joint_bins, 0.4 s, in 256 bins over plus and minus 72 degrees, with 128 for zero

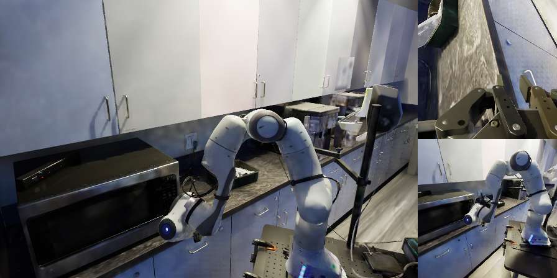R joints -7 26 27 -129 -65 102 39, 457 -32 258, -3 -83 -55, -44 51 -74, 31. Camera 111 872 999, 30 -90 -32, -95 -32 0

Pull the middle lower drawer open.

137 157 116 142 118 123 134 90
